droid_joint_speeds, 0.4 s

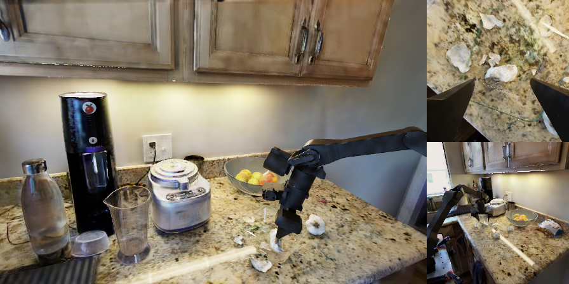R joints 35 141 118 -55 -3 -13, 420 309 87, 13 16 -98, 75 -66 -1, 81. Camera 20 698 502, 88 -36 -31, -36 -93 5

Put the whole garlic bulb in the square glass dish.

[-0.05, -0.03, -0.05, -0.01, 0.04, 0.29, 0.05]
